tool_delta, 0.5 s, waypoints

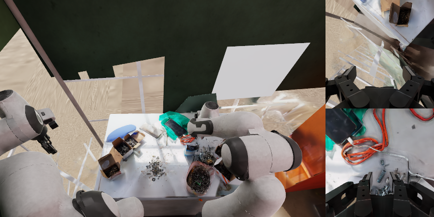R 263 1009 585, -2 100 0, 100 2 6, 31. L -501 731 373, 0 100 0, 66 0 -75, 85. Camera 1120, 1 77 63, 100 -2 0

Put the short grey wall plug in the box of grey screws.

R506506591499500501499 L500500500
